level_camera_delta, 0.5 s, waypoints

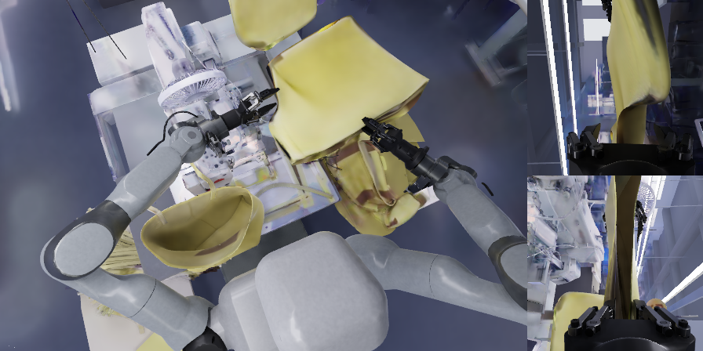R 271 749 362, -76 4 65, -2 -100 3, 25. L 34 751 433, 85 7 52, -7 100 -3, 78. Camera 1594, 0 97 26, 100 0 0

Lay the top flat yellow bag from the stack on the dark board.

R500500500500500500475 L515501510501499499501
